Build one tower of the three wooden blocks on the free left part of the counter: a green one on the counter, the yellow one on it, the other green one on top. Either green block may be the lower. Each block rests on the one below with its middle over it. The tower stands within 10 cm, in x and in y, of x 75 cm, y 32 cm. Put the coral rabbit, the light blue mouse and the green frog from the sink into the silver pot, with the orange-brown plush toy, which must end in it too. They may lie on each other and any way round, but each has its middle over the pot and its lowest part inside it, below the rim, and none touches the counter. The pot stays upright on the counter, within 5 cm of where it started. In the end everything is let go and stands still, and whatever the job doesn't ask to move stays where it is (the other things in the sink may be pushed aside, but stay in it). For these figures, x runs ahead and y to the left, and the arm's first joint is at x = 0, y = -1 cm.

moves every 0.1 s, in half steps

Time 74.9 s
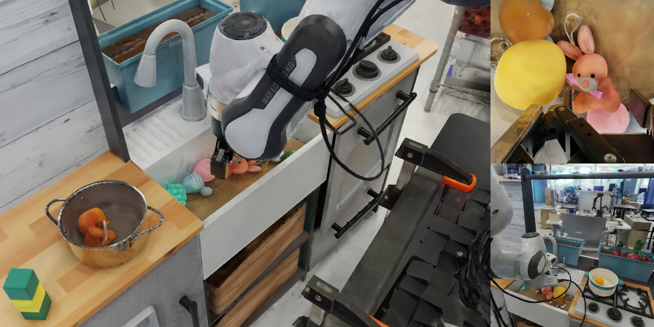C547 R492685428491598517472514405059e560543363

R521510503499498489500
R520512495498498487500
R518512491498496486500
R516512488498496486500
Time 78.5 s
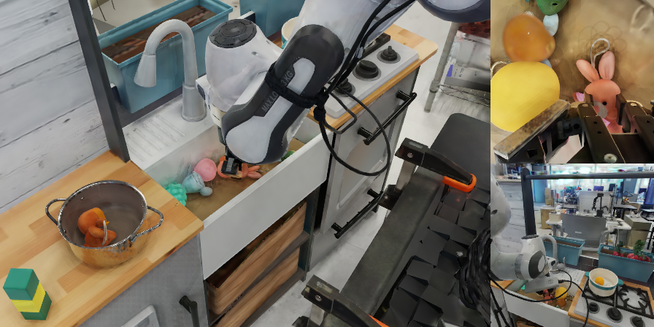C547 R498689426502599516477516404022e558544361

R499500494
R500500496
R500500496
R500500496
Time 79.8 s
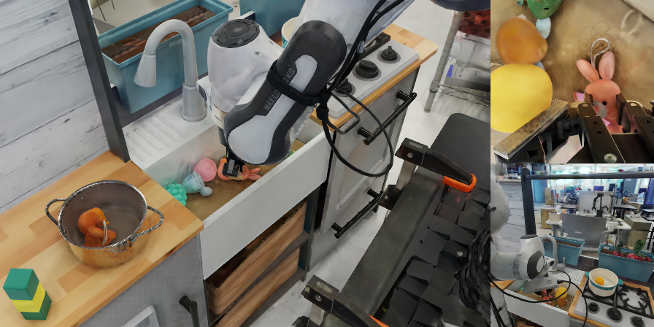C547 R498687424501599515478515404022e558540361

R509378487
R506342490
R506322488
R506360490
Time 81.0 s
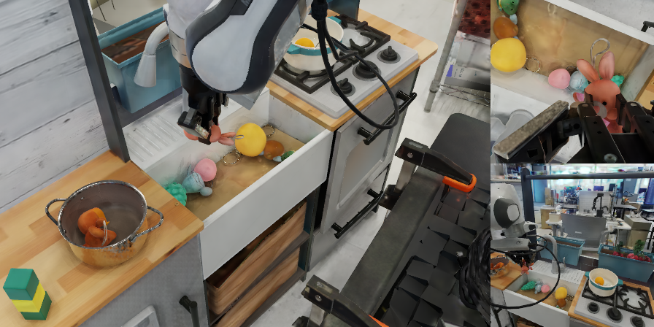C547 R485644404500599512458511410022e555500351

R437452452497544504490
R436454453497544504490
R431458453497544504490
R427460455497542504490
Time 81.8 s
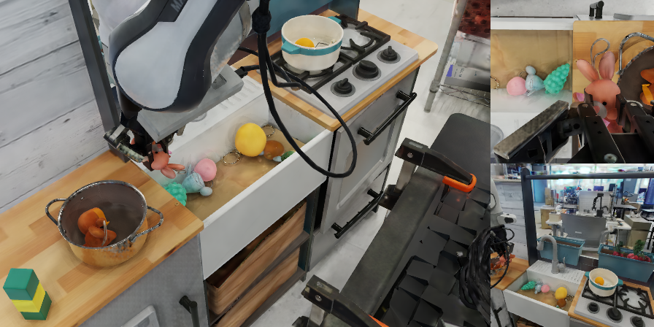C547 R467638383498600506428503430022e549497341

R409486464500542504490
R405492463500542504490
R405496463500542504490
R407510467500542504490
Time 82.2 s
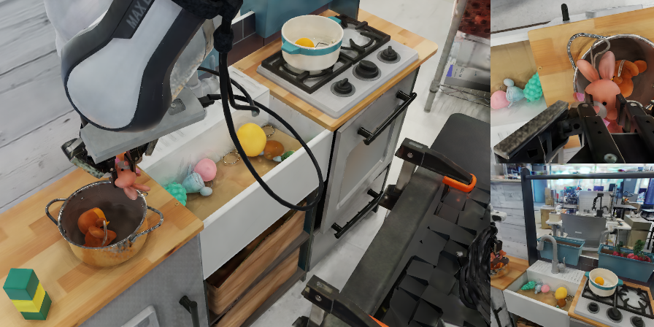C547 R457636373496600505417499444022e545499335

R410520470498544505490
R433548490499534503490
R454566511501522502490
R470558525502514499490
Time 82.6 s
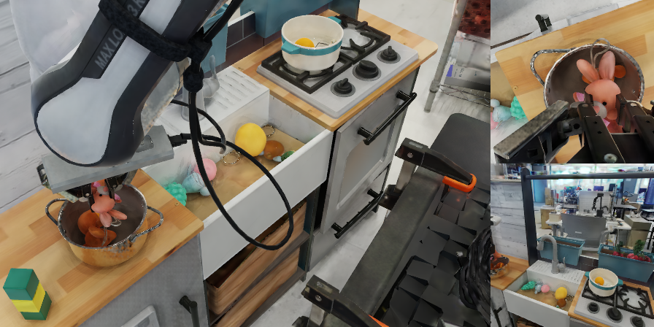C547 R451643367496600503411498455022e541505333

R477554535504510500490
R477546535504510503490
R476540534504508505490
R472526529504508505490
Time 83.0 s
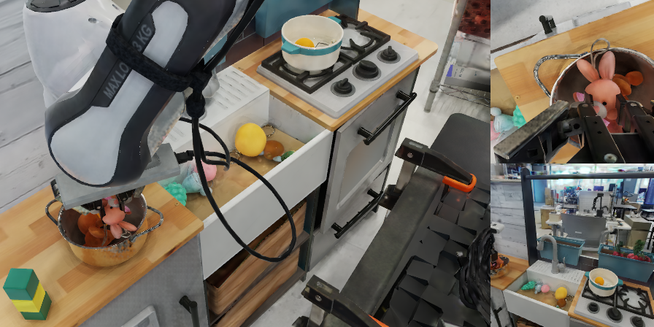C547 R453651369498600503410499456022e539511333

R474522530504508505490
R474518530504506505490
R474516530504506505490
R476516529504506505490
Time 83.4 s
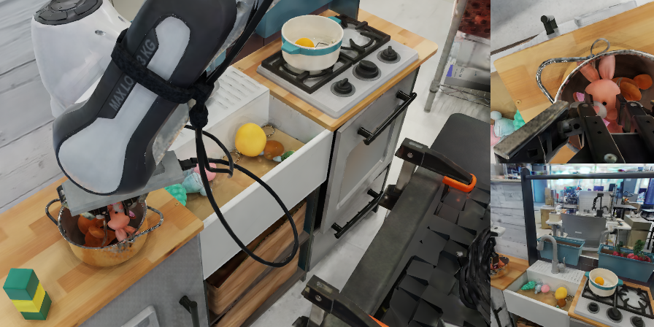C547 R454654370498600503410499456022e539513334

R476516529505506506490
R476514529505506506490
R477512526504506505490
R478512524504506505490
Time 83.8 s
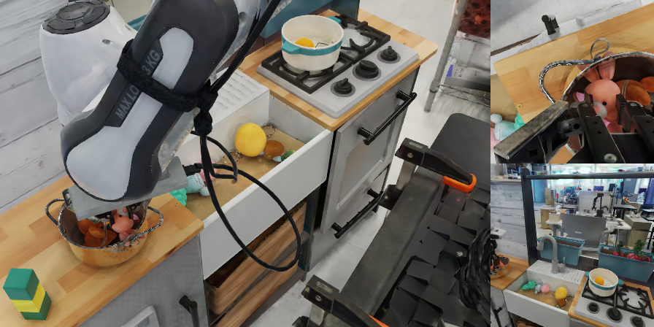C547 R455656370498600503410499456022e539515334

R475506523504506505490
R474502524504504505490
R474498524504504505490
R472498525504504505490
R472498525504504505490
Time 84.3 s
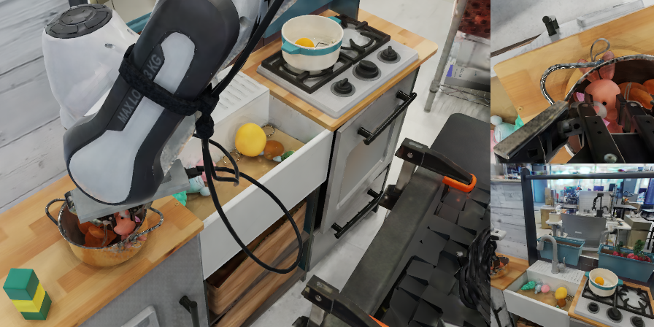C547 R455657370498600503410499457022e539516334

R472498525504504505490
R475498521503504505490
R478498515502504504490
R484498508
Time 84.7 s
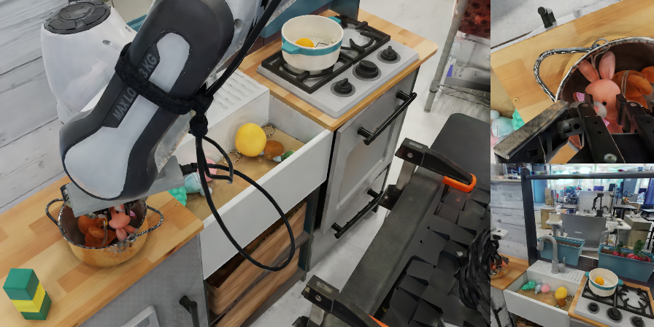C547 R453657373496600504409498458022e539517335

R490498503
hold
hold
R504498498
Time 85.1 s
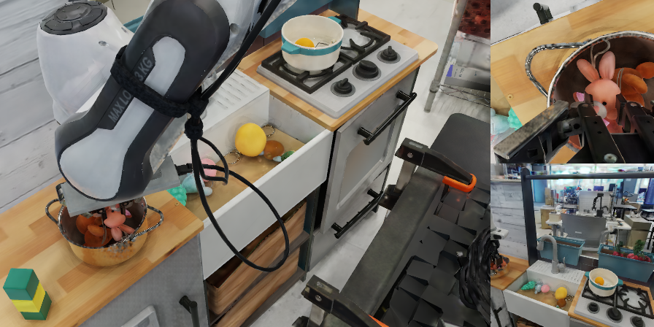C547 R451657373495600505409497458022e538518334

R505498497
R505498497
R505498497
R505498497
R505498497
R505498497
R504498498
R504498498
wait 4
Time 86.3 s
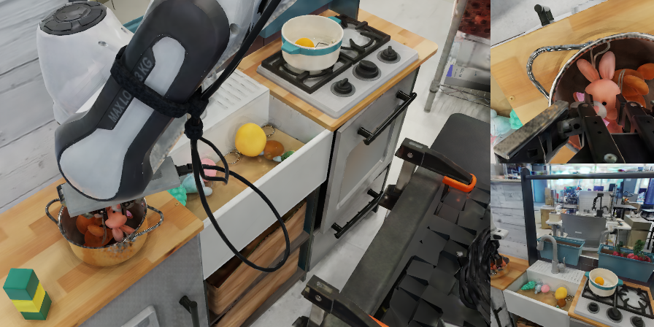C547 R452657373496600505409498459022e538518334

R502496499500500500520
R502496499500500500520
R502496499500500500520
R502496499500500500510
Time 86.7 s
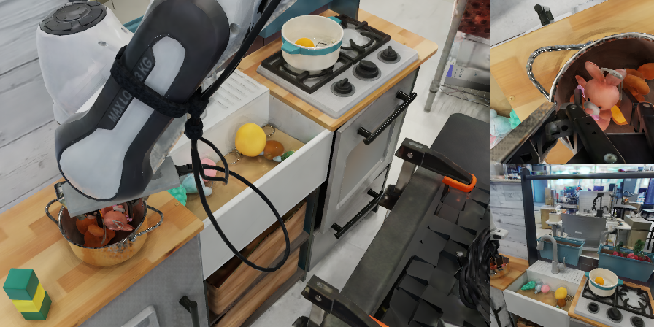C547 R452657373496600505409498459041e538518334

hold
hold
hold
hold
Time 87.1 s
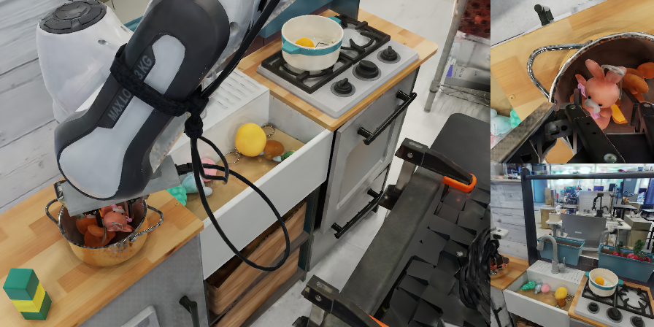C547 R452657373496600505409498459041e538518334

hold
hold
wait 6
R500478500
R502452499
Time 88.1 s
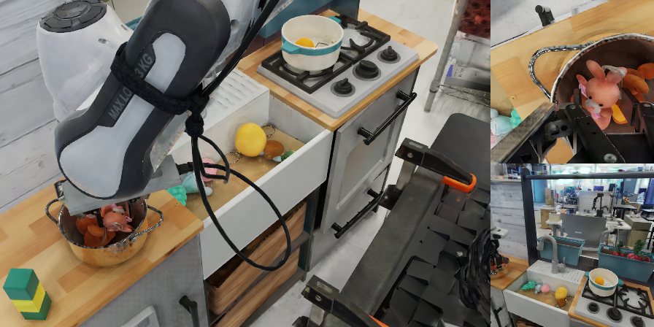C547 R452656373496600505409498459041e539516334

R514416507
R528386513
R554404530499496494500
R575434546497494490500
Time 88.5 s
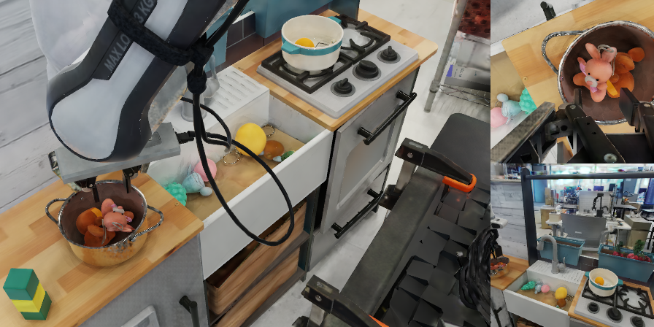C547 R454643376496600505409498459041e541507334

R589466557498490486500
R570490544497490490500
R564502547497488490500
R563504548498488492500
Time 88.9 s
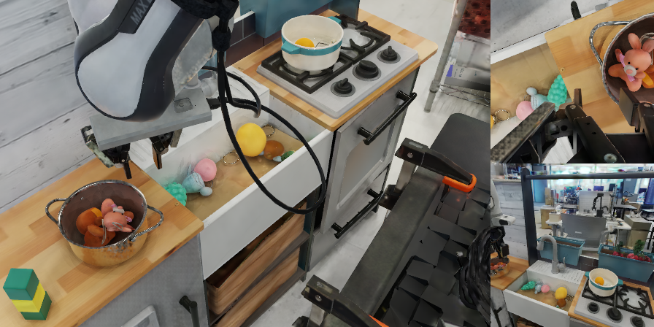C547 R465640383501600504409502458041e545501337

R569504556499486489500
R553502546498488492500
R555502551498486492500
R559504554498486492500
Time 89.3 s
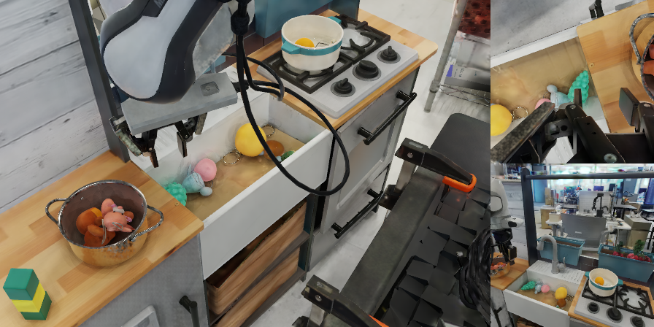C547 R473641390505600503410506456041e547500341

R567506561499486489500
R552504548500486491500
R553508550500486491500
R555514551498486492500
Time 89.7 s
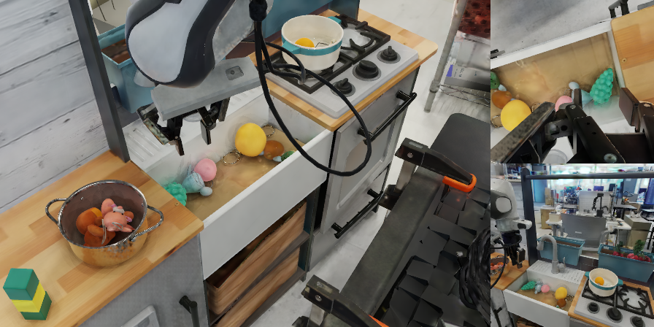C547 R482642397509600503412509454041e550500344

R564520560497486490500
R548518550498486492500
R550526554498486492500
R551534555500486491500
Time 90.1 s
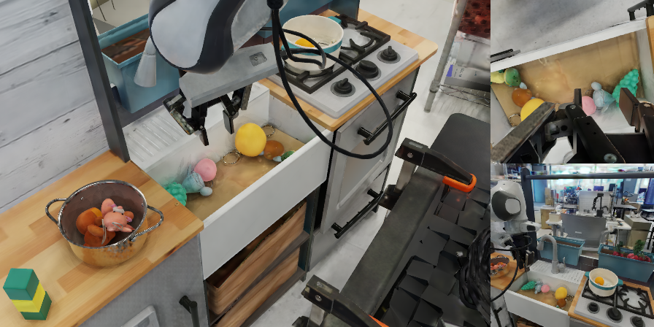C547 R491644404513599502413512452041e552501347

R556544562499486489500
R540540552500486491500
R540544556498486492500
R540548561498486492500
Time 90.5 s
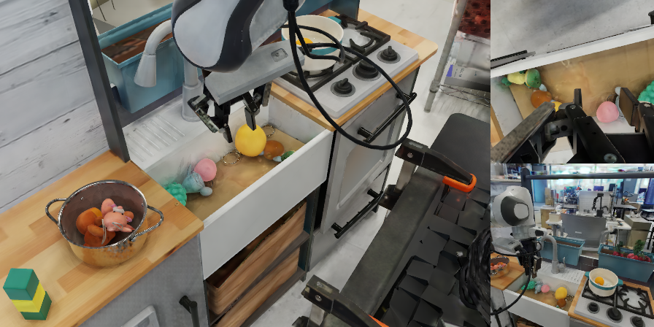C547 R500647410518598501415516449041e553503350

R547552571498486492500
R534546561499486494500
R535548563501486493500
R533546560501486493500
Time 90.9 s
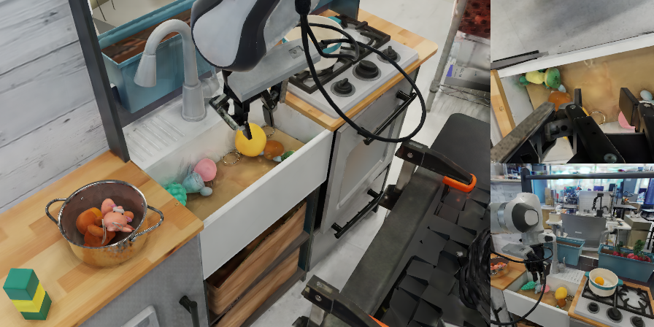C547 R508652417521598501417518447041e554507354

R531546556501486493500
R528544553499488494500
R521538548499488494500
R514534544500488496500
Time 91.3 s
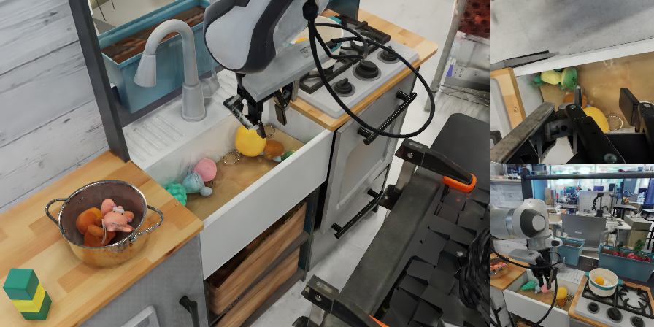C547 R514655421524597501419521445041e555510356

R510530540500488496500
R508528536498490496500
R507528532498490496500
R507528532499490498500
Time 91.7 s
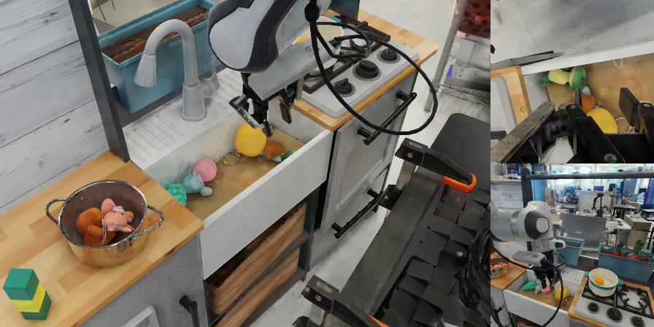C547 R516657424525597501420522445041e556512357

R507528532501490497500
R507528532501490497500
R503526530501490497500
R500522527499490498500
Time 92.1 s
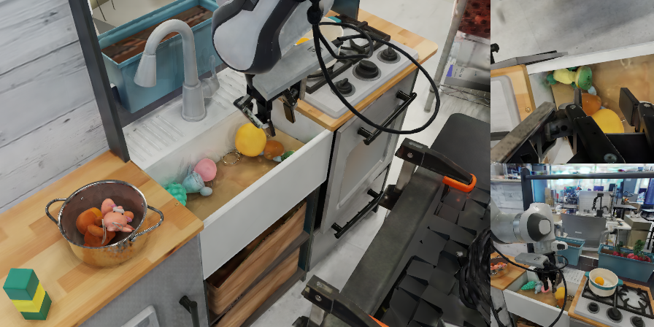C547 R518658425526596501420523444041e556514358

R496520524499490498500
R495518522500490500500
R494518520500492500500
R495518518500492500500
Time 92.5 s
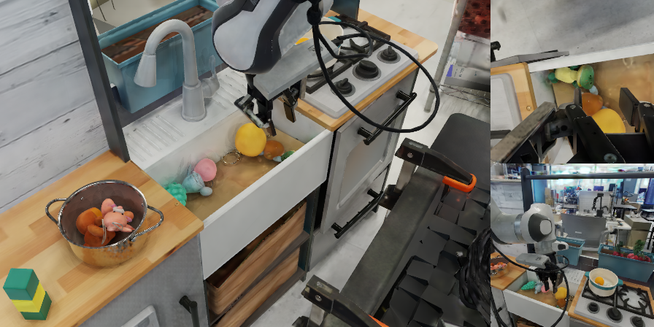C547 R518659426527596502421523443041e556515358

R494518516500494500500
R491512513
R489506510
R491500504
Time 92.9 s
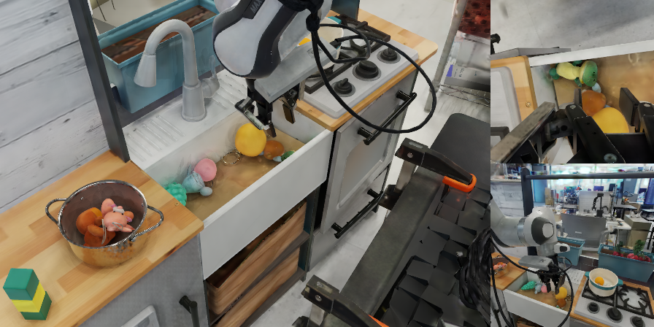C547 R518661428527596503423523441041e556518359

R494496501
R496494497
R500496496
R502496495
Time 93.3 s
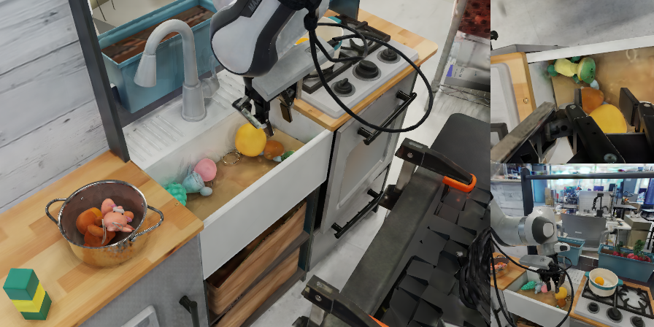C547 R517661429527596502423523441041e556518360

R503498496
R505498496
R503498496
R503496496
R503496496
R503498496
R503498496
R503496496
R503496496
R501496497
R502496499
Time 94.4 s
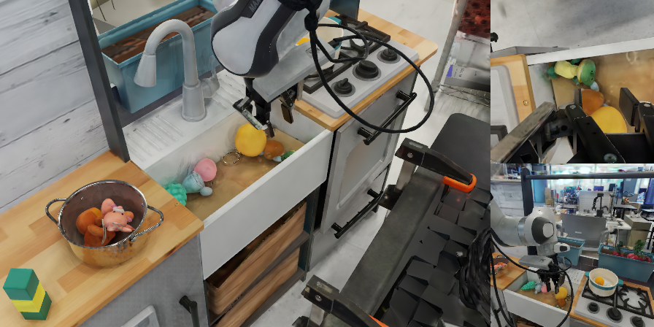C547 R517661428527596502423523441041e556518360

R500496500
hold
hold
hold
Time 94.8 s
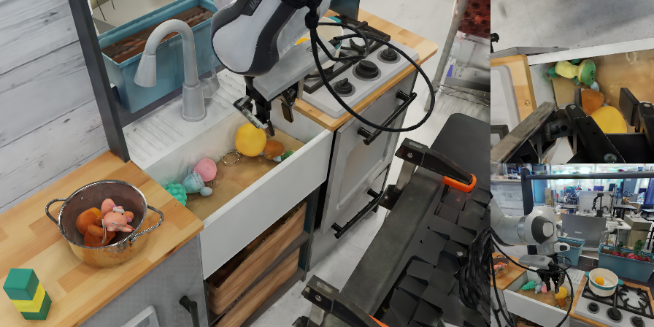C547 R517661428527596502423523441041e556518360

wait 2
R505526502500498500500
R512550506500494500500
R517574507501492502500
R519592513501490502500
R512580516502492504500
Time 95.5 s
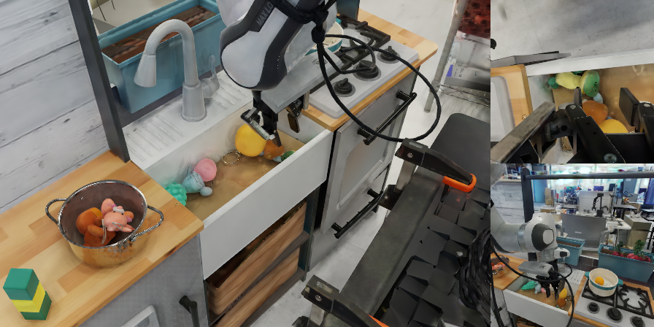C547 R521667427528596501424523440041e557521360

R507576519502494504500
R500568522502494504500
R495560522502494504500
R492556521502494504500
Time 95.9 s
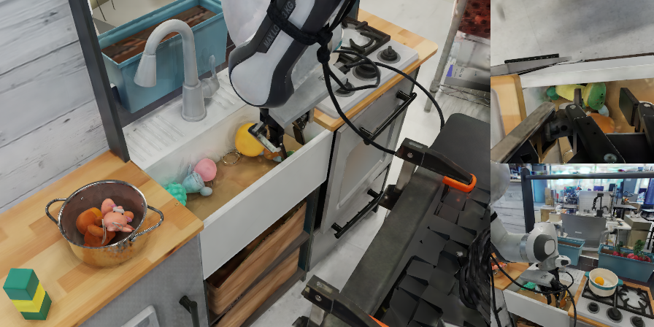C547 R524674427528596501424523439041e557527361

R492554521504496505500
R492550520504496505500
R492546520504496503500
R493542519
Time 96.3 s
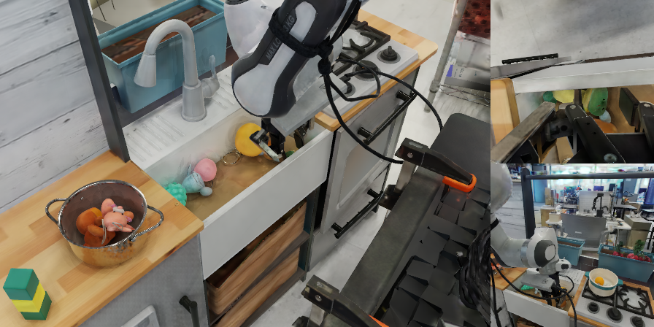C547 R524678427528596501424523439041e557530362

R492538521
R495536518
R498534514
R497530512
